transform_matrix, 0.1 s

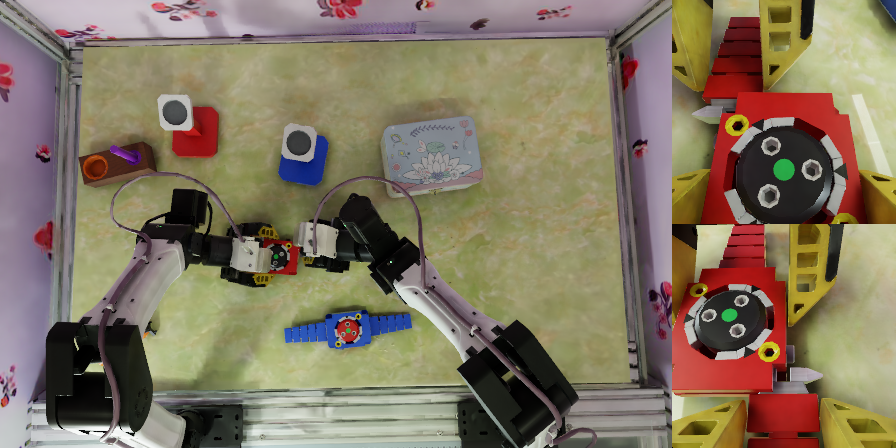R 346 78 22, 8 79 -61, 99 -11 -1, 35. L 322 145 19, -10 -81 -58, -99 12 0, 66. Camera 307 20 862, 9 0 -100, -2 -100 0
right matrix: 0.077 0.994 0.078 0.346 0.606 -0.109 0.788 0.078 0.792 -0.014 -0.611 0.022; gripper: 0.035
left matrix: -0.066 -0.993 -0.100 0.322 -0.575 0.120 -0.809 0.145 0.816 0.004 -0.578 0.019; gripper: 0.066

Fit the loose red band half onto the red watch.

right matrix: 0.074 0.994 0.078 0.348 0.605 -0.107 0.789 0.077 0.793 -0.011 -0.609 0.023; gripper: 0.020
left matrix: -0.059 -0.993 -0.105 0.320 -0.596 0.119 -0.794 0.147 0.801 0.016 -0.598 0.013; gripper: 0.052
